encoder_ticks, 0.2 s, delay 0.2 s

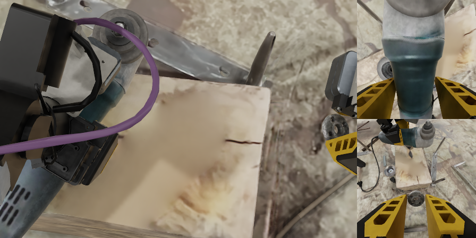R joints -1 108 95 -62 -45 -69, 405 -151 294, 19 70 -69, 96 -27 -2, 29. L joints -17 112 95 -56 3 14, 422 126 228, 27 -12 -96, -52 -86 -3, 66. Camera 168 -1 1091, 29 1 -96, 1 -100 -1
2036,3282,3130,1339,1539,1264,29,1857,3327,3134,1413,2077,2212,66

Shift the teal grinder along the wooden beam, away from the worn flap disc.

2036,3282,3130,1339,1539,1264,0,1828,3387,3181,1346,2106,2365,25
